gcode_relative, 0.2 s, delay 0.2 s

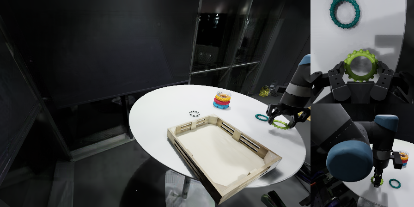R 402 -174 51, 0 0 -100, -82 -58 0, 62. Camera 292 558 430, 76 -43 -49, -50 -87 -2

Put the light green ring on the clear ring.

G91 G1 X32.5 Y-8.8 Z11.1 A0.0 B0.0 C0.0 S22.5
